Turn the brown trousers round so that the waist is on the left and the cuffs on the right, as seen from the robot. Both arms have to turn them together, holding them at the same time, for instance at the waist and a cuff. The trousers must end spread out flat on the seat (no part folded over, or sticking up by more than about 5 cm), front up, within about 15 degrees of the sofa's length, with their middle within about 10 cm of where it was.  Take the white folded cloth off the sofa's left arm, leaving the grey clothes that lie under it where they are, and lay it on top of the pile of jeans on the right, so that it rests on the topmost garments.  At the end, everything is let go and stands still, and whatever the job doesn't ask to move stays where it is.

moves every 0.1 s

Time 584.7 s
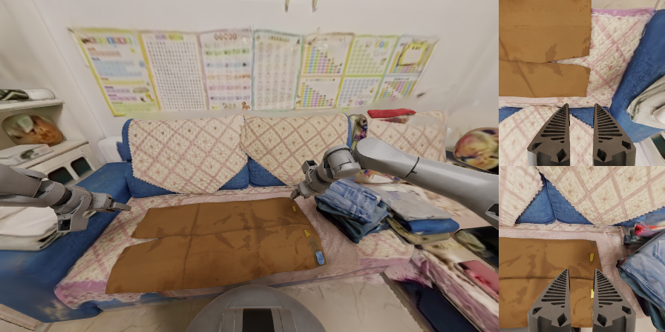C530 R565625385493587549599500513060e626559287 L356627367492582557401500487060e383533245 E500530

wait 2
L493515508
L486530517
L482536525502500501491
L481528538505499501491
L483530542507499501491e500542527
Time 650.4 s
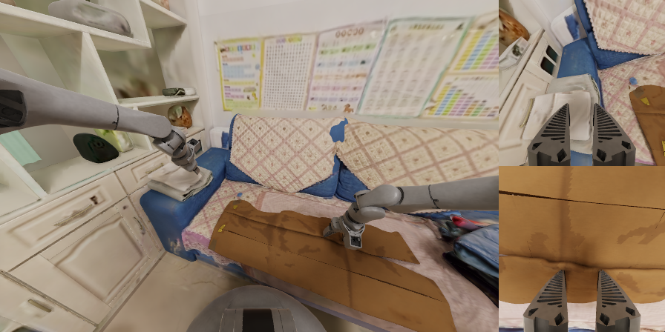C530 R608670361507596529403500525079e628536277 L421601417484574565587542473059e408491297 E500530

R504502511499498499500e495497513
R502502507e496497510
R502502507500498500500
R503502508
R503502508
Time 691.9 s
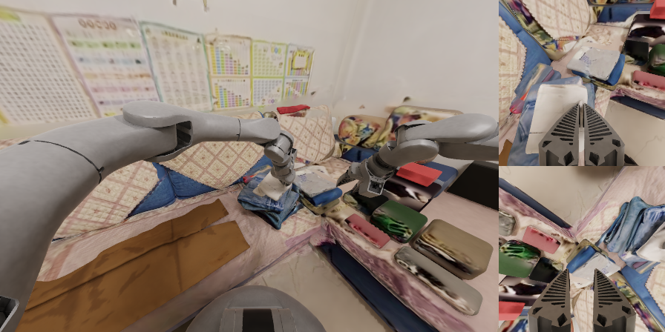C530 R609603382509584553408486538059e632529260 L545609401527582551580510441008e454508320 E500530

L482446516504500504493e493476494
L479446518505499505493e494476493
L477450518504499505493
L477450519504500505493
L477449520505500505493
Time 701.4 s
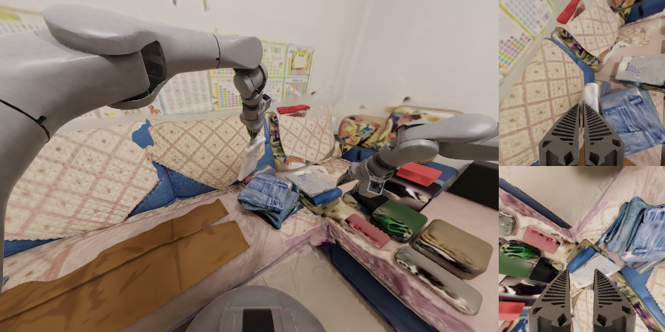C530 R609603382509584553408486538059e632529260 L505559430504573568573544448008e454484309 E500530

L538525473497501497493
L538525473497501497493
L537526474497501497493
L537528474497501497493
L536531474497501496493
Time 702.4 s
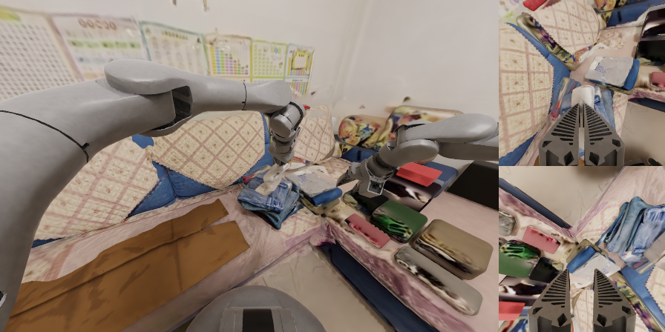C530 R609603382509584553408486538059e632529260 L536586408513577562578531445008e458495315 E500530

L525546480496501496493
L524545482497501496493
L519548485497501497493
L517550486497501497493
L513544489497500497493
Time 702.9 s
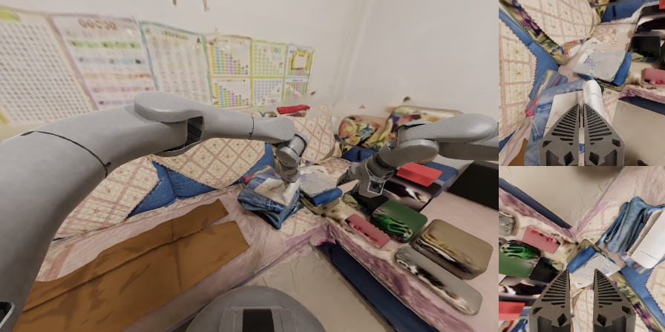C530 R609603382509584553408486538059e632529260 L547610401518579558579523444008e462507318 E500530

L510539490497500497493
L507531494498501498493
L506527495e506511501
L503516496e505505500
L502507497
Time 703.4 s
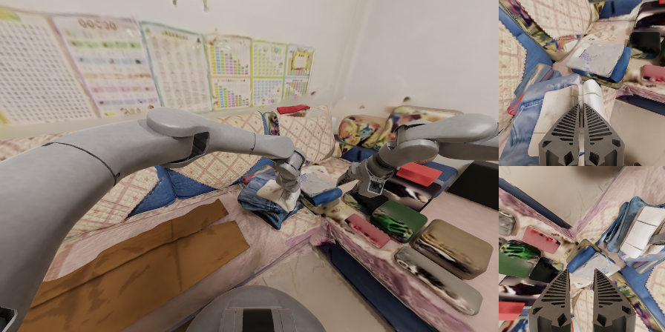C530 R609603382509584553408486538059e632529260 L549620400520580557580520443008e464513319 E500530

L501505497
L501505497
L501505497
L501504497
L500504497
L500504497
L499493497
L498481497
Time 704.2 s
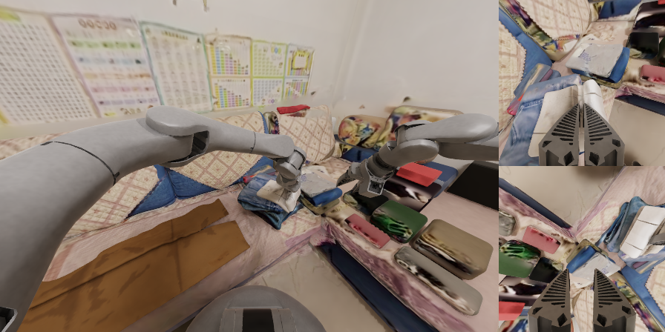C530 R609603382509584553408486538059e632529260 L549618399521580556580519443008e464511319 E500530

L494467501500500502493
L491459505501500503493
L488454508502501503493
L485453510502500504493
L482454513502500504493
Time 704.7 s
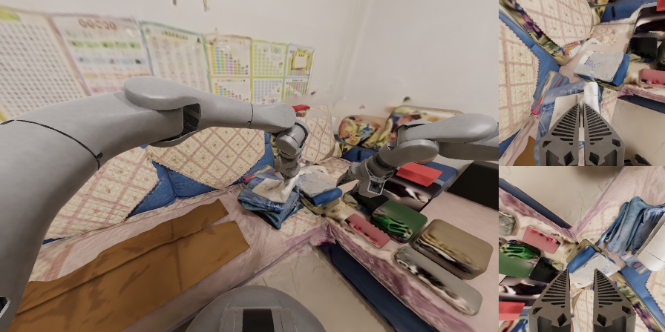C530 R609603382509584553408486538059e632529260 L544598401517580557578524443008e461500316 E500530

L480455516503500503493
L478458518503500503493
L476460520503500503493
L475461521503500503493
L473462522503500503493
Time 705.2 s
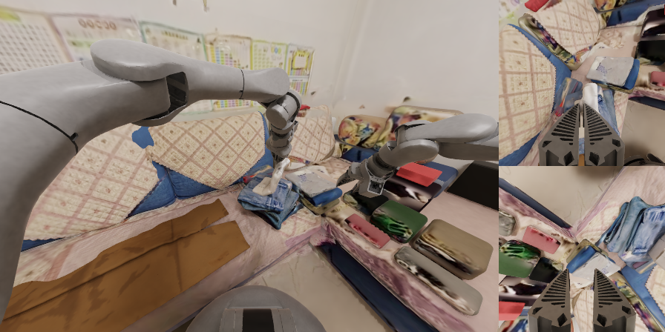C530 R609603382509584553408486538059e632529260 L532579410512578561577531444008e459490312 E500530

L472463522503500503493
L472463522502500503493
L471464522502500503493
L470465522503500504493
L468472524503500504493
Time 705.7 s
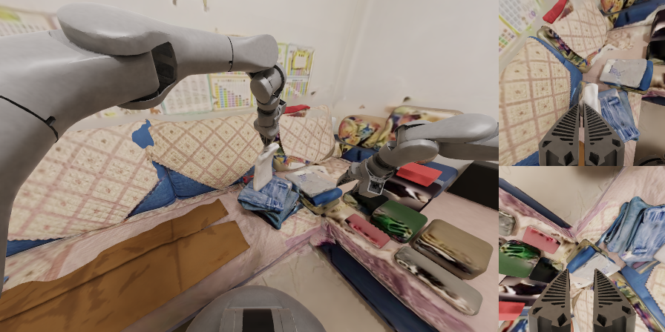C530 R609603382509584553408486538059e632529260 L518562421508576564574538445008e457484309 E500530

L464478526502500503493
L463489526502499503493
L463496526502499503493
L469500521
L474499519501500501493
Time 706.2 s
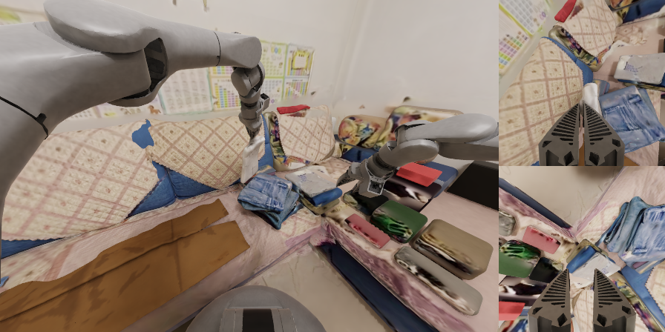C530 R609603382509584553408486538059e632529260 L501558433505575567572543446008e456483308 E500530

L480499515501500501493
L484500513501500501493
L487500510
L489500508501500501493
L494500505e504499499
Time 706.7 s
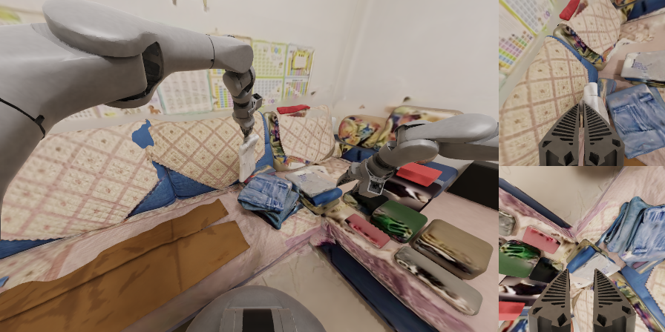C530 R609603382509584553408486538059e632529260 L494558438503574568572546447008e455483309 E500530

L498501502e505499499
L504498500
L503499500
L502501499
hold
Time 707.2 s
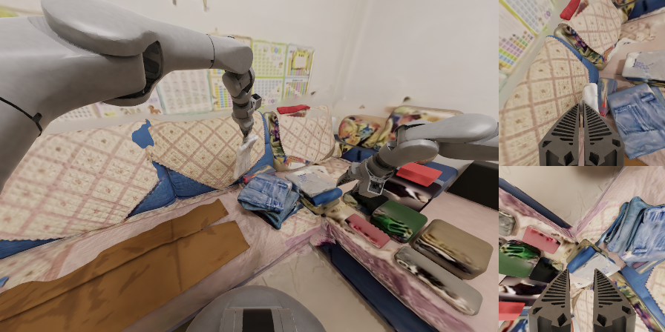C530 R609603382509584553408486538059e632529260 L494558438503573568571546447008e455483308 E500530

hold
hold
hold
hold
hold
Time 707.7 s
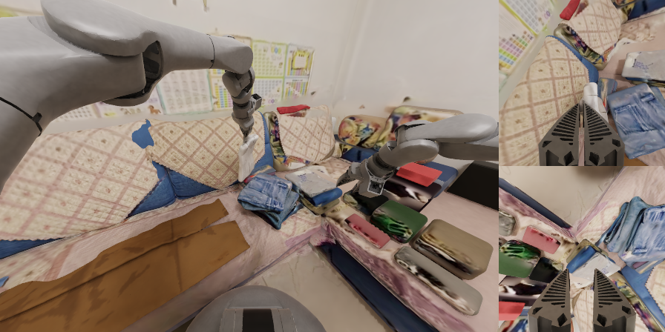C530 R609603382509584553408486538059e632529260 L494558438503573568571546447008e455483308 E500530

hold
hold
hold
hold
hold
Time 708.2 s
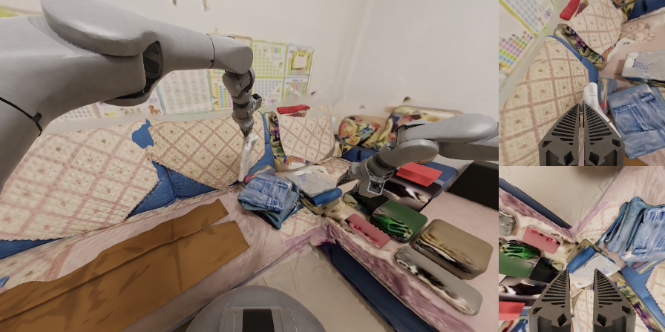C530 R609603382509584553408486538059e632529260 L494558438503573568571546447008e455483308 E500530

hold
hold
hold
hold
hold
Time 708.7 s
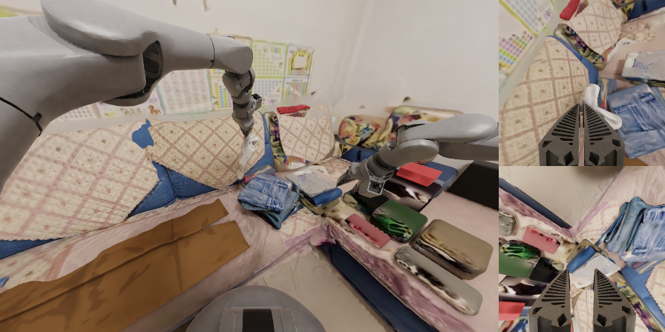C530 R609603382509584553408486538059e632529260 L494558438503573568571546447008e455483308 E500530

hold
hold
hold
hold
hold
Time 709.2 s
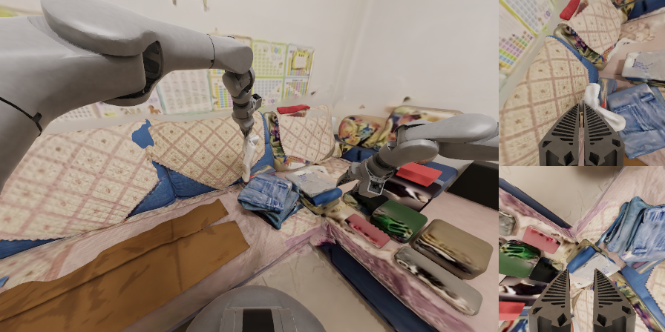C530 R609603382509584553408486538059e632529260 L494558438503573568571546447008e455483308 E500530

hold
hold
hold
hold
hold
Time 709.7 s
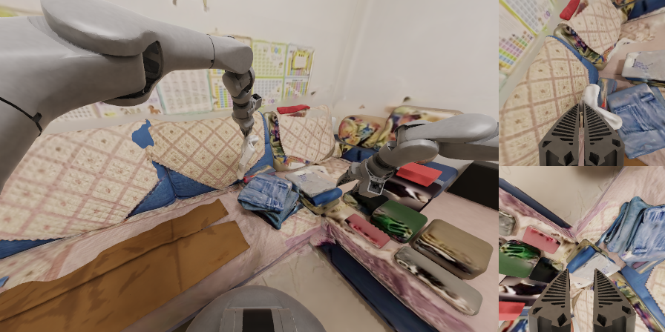C530 R609603382509584553408486538059e632529260 L494558438503573568571546447008e455483308 E500530

hold
hold
hold
hold
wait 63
L510506493
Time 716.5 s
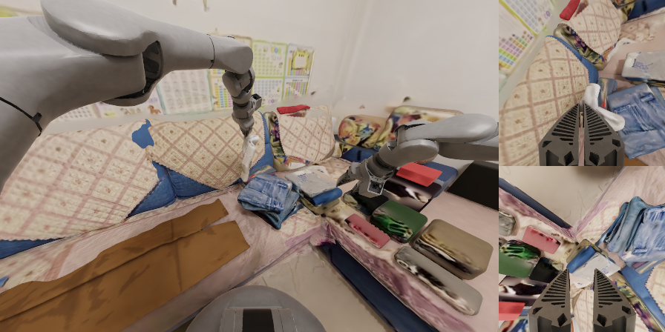C530 R609603382509584553408486538059e632529260 L494558438503573568572546447008e455483309 E500530

L520511486500499499493
L528520479499499498493
L531525476
L533529475498500498493
L535530475497501497493
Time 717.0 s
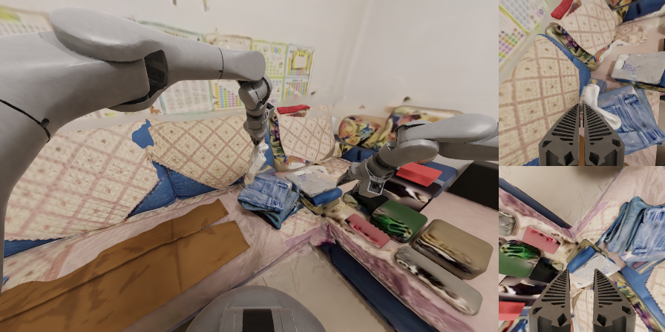C530 R609603382509584553408486538059e632529260 L509568427505574567574542448008e454485310 E500530

L534533476498501498493
L533536476498501498493
L533539476e503521512
L531540477498500498493e505523512
L530544475497500498493
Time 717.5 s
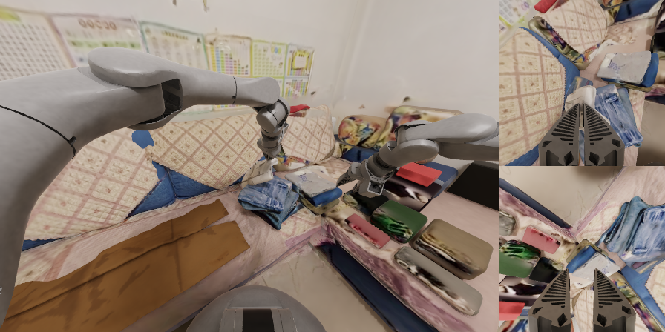C530 R609603382509584553408486538059e632529260 L524584416508575565575538447008e456493314 E500530

L531541476498501498493
L531540476498501498493
L530540476497500498493
L526534479497500498493
L523529482
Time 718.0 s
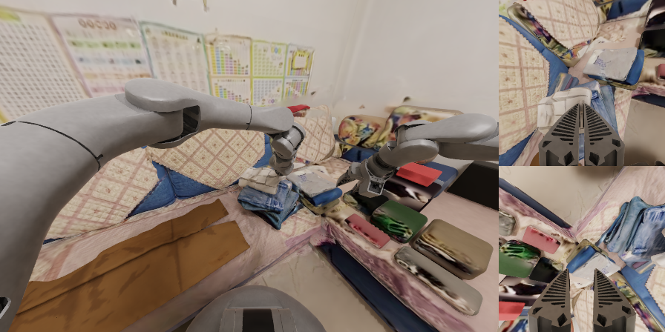C530 R609603382509584553408486538059e632529260 L538601407511577563577534445008e462502317 E500530

L518524486499500498493e514506499
L516521487e513503498
L512507493
L506503496
L500502499
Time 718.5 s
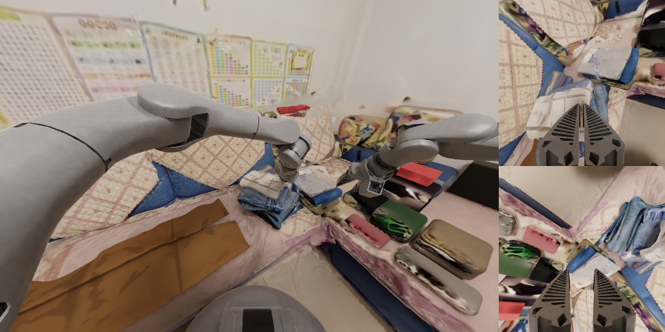C530 R609603382509584553408486538059e632529260 L543607403512577562577532445008e466504317 E500530

L500502499
hold
hold
hold
hold
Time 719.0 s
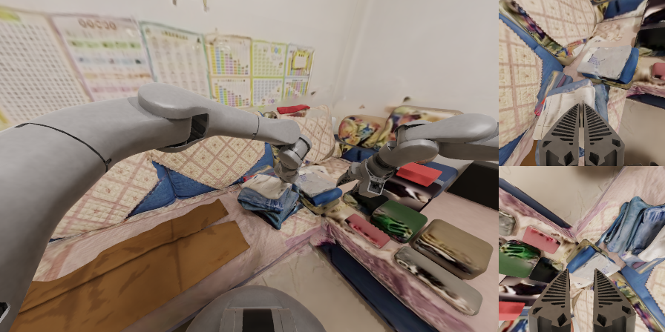C530 R609603382509584553408486538059e632529260 L543607403512577562577532445008e466504317 E500530

L501507499499500500493
L503514497
L506522495
L508525494499501499493
L507523495
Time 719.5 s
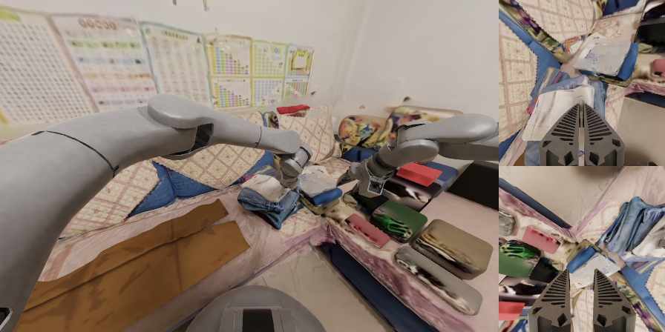C530 R609603382509584553408486538059e632529260 L545616401512578561577531445008e468508317 E500530

L506520496e509505499
L505516497e510502498
L505511497499501499493
L505505498
L502502499
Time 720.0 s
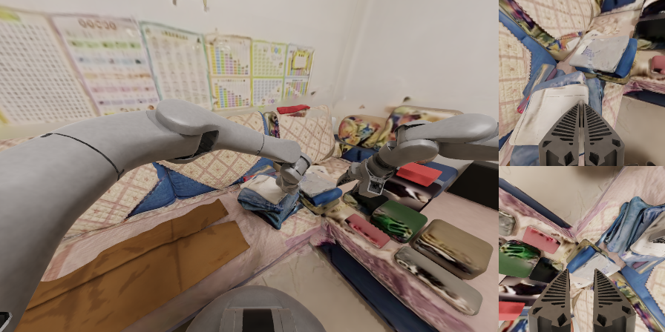C530 R609603382509584553408486538059e632529260 L546622400513579560577530444008e471510317 E500530

hold
hold
hold
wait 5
L500500501500500500533
L500500500500500500533
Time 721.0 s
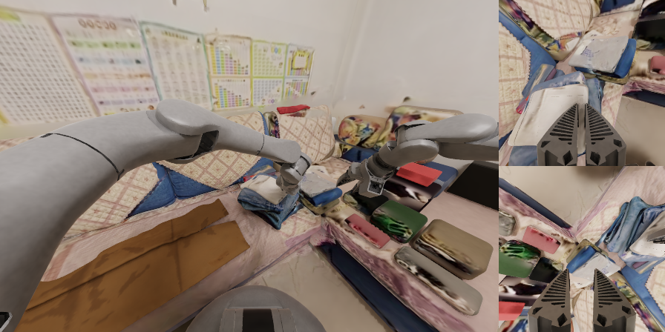C530 R609603382509584553408486538059e632529260 L547622400514579560577530444025e471510317 E500530

L500500501500500500524
hold
hold
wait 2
L503485499501500501500
L506470498
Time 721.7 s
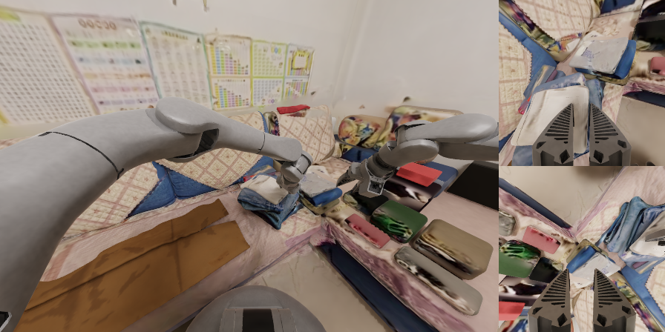C530 R609603382509584553408486538059e632529260 L547618400513579560577530444039e470508316 E500530

L505455490501500499500
L502448483
L496449475500500498500
L492453469499500498500
L489463468498499498500e480461486
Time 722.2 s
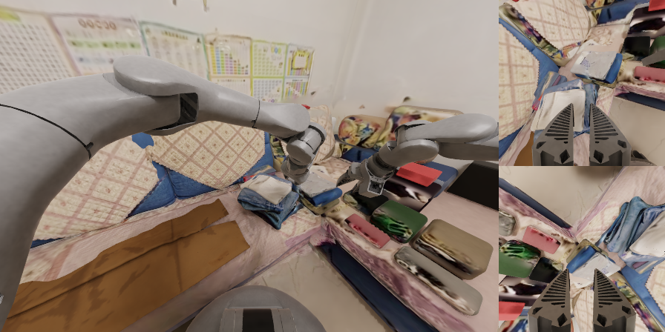C530 R609603382509584553408486538059e632529260 L547597387516579559578527443039e462494313 E500530

L489470471499499498500e484462483
L492475476500500498500
L491481479499500498500
L494490488e493484491
L497496497e501489493
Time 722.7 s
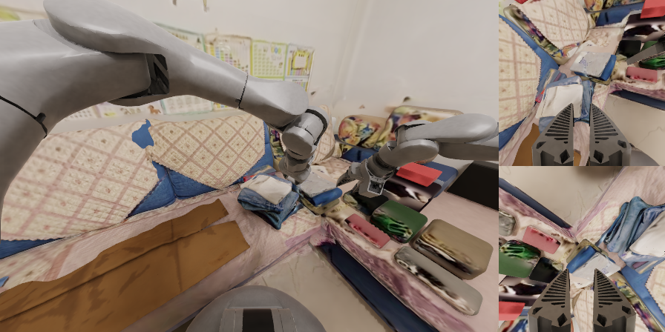C530 R609603382509584553408486538059e632529260 L544588377518580558578524443039e456482308 E500530

L500497500
hold
hold
hold
hold
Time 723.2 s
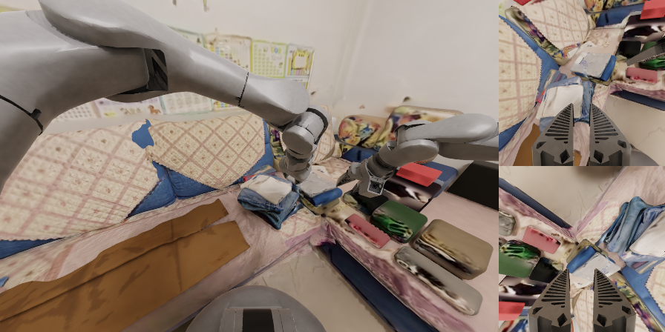C530 R609603382509584553408486538059e632529260 L544588377518579558578524443039e457481307 E500530

hold
hold
hold
hold
hold
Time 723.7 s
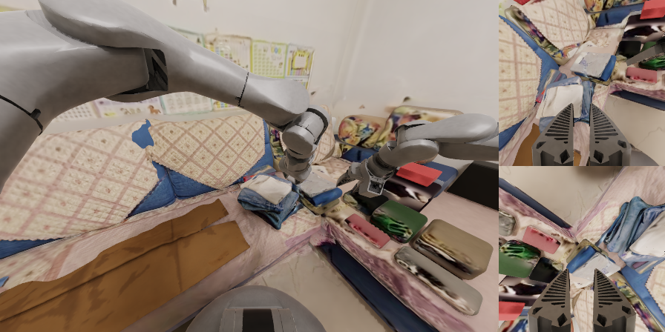C530 R609603382509584553408486538059e632529260 L544588377518580558578524443039e457481307 E500530

hold
hold
hold
hold
hold
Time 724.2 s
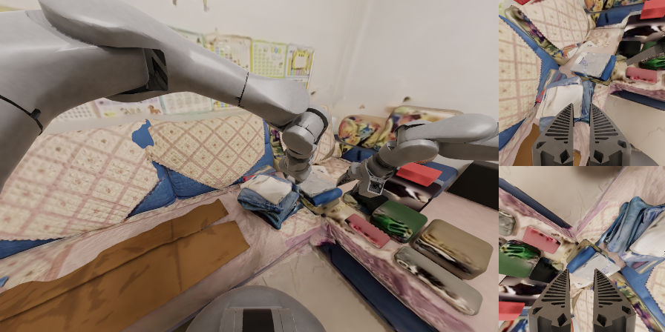C530 R609603382509584553408486538059e632529260 L544588377518580558578524443039e457481307 E500530

done
